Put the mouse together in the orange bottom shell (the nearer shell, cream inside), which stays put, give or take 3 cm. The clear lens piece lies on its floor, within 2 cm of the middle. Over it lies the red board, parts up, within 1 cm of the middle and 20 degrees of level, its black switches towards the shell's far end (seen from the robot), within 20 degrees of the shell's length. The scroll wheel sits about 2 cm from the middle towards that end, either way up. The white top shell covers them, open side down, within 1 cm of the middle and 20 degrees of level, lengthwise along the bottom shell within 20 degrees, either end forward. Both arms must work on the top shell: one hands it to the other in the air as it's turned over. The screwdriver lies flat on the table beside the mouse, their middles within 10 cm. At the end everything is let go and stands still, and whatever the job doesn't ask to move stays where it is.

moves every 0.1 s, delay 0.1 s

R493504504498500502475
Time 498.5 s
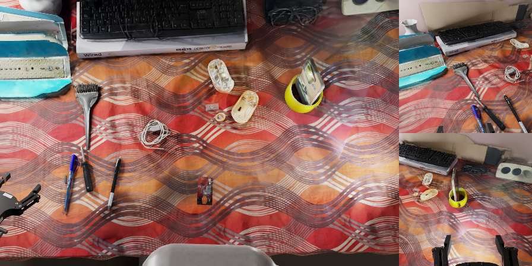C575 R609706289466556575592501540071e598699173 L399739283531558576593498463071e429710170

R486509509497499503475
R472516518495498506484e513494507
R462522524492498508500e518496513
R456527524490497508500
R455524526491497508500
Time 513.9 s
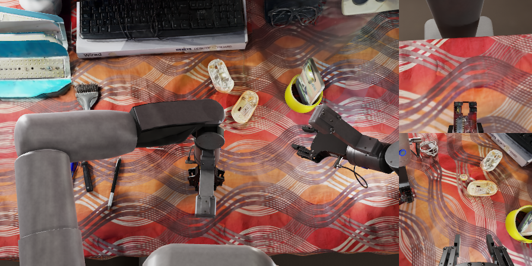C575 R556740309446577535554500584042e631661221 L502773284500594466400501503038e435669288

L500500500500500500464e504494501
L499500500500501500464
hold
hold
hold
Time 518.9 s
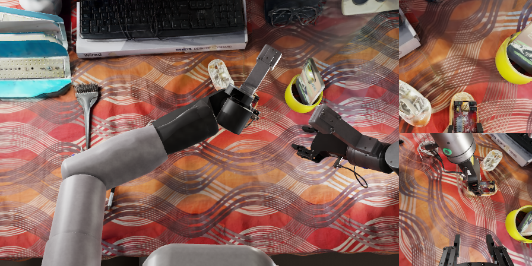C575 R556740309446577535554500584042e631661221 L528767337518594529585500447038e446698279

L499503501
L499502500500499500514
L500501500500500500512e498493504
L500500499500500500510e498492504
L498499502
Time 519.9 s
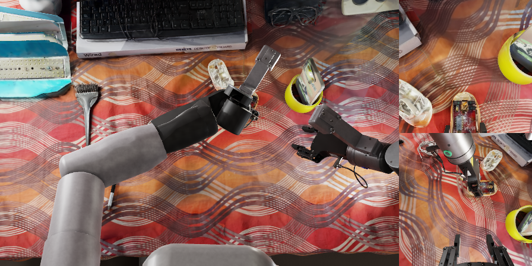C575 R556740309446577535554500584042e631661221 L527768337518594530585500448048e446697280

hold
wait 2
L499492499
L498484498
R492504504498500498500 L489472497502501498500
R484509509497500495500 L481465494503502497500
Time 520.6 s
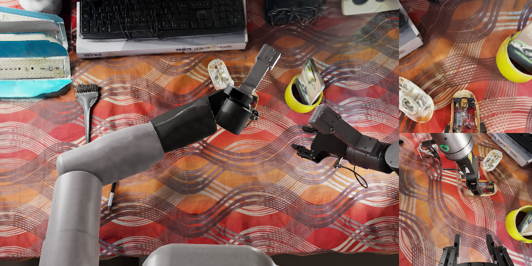C575 R556741309447577534554500584042e631662224 L526764336518594530585500448048e442695280

R466515518495499491500 L465467490505504496500
R454520524492499488500 L457472486506505495500e437490487
R444520526492498488500 L448479483507505495500e430490476
R443521527492498487500 L445480482508506495500
R444522526492498487500 L444482479507506494500
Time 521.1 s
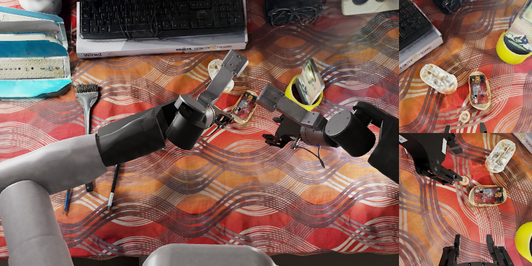C575 R539751318464590524556500583042e622669253 L507750329529588537580499441048e416691273

R444522526491498487500e436524570 L443482479507505494500
R451520522492498489500e437517555 L443482479507505494500
R456517519494499491500 L442482480507505494500
R472512514496499493500 L441482480507505495500
R481506509498499496500 L441483480506505495500
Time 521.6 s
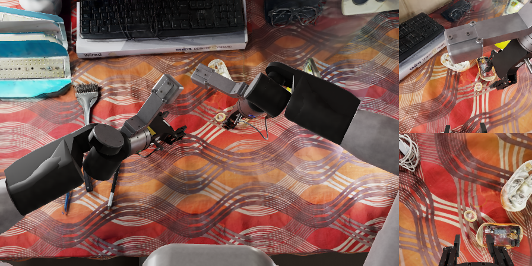C575 R516761329483598511554500584042e595676281 L481740318544578544572498431048e386679246

R493502505e485485511 L448486483505503496500
R497500502e493480508 L454490485505502498500
R502498505 L470494489503502498500
R501498504 L479497493
R499499502 L490500498
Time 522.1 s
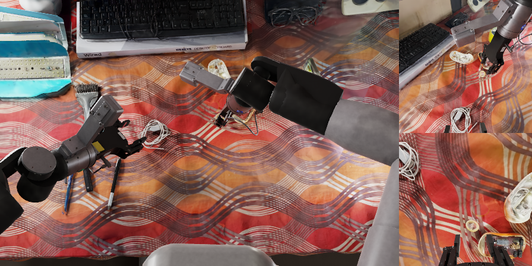C575 R513763330486599509554500584042e588672286 L461733311553571547567499426048e377662220

Re497491503 L496501500
Re498491502
R501499502
hold
hold
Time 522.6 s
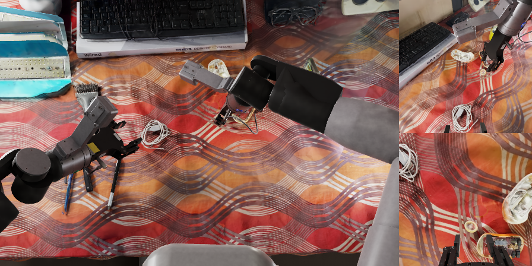C575 R513762331486598510554499584042e588671286 L459733310552571547568499426048e377661218

hold
hold
hold
hold
hold
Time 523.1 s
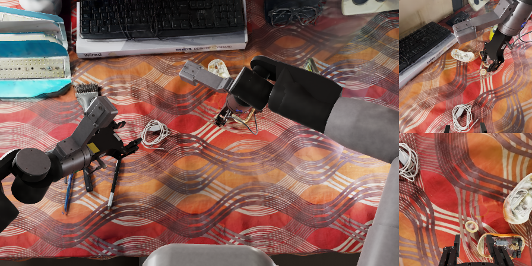C575 R513762331486599510554500584042e587670286 L459733310552571547568499426048e377661218

hold
R500505500
R499511500
R499521500
R498526499e488501505
R498523499e488497505
R500515501
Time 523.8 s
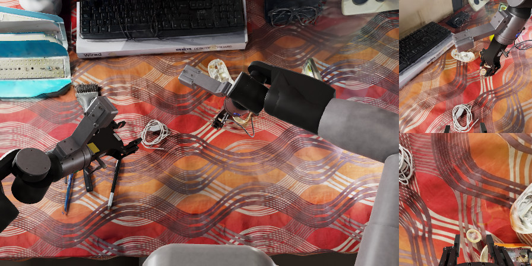C575 R512770331485598509554500584042e585672287 L459733310552571547568499426048e377661218

R500508502
R500506500
R500503499499500500460
R500502499499500500460e495491503
R501502500500500500472e496491503
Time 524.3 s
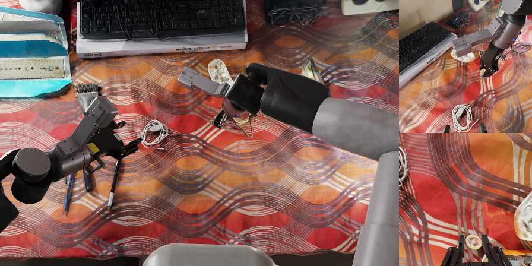C575 R511773331485598509554501584026e582672288 L459733310552571547568499426048e377661218

R502501500501500499476
R502501499500500499476
R501501498499500500476
hold
hold
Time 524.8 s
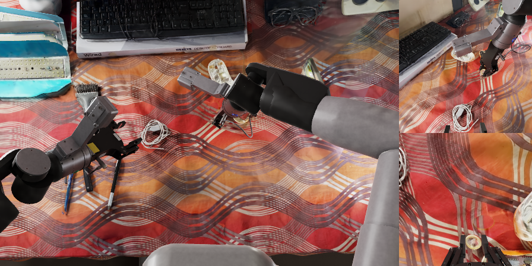C575 R511773331485599509554500584025e582670289 L459733310552571547568499426048e377661218

hold
R501493500
R501486500
R505474504
R509465508
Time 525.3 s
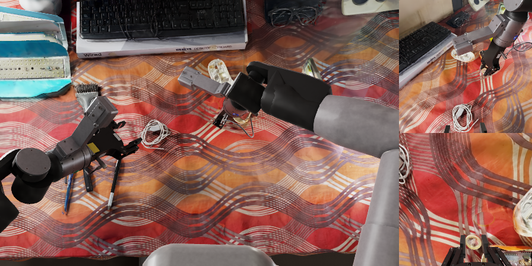C575 R512770331486599508554501584025e583668288 L459733310552571547568499426048e377661218

R524474519501502501490
R538487527501503501490e514481495
R543496527501503499490e511485495
R538496525502503499490
R524497517
